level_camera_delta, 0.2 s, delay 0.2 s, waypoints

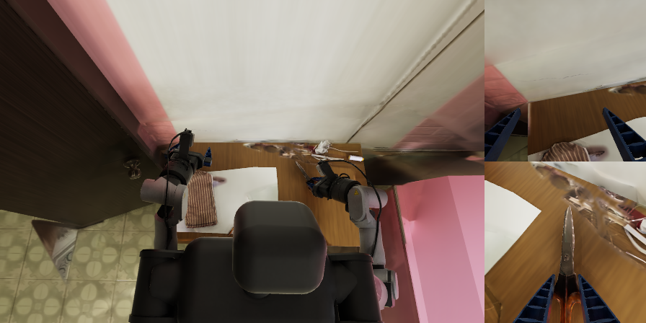R 272 1172 310, -46 79 41, 78 14 61, 29. L -183 1001 395, 15 61 78, 98 1 -19, 101. Camera 1220, -1 95 32, 100 1 0

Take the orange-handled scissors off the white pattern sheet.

R666492428494548479471
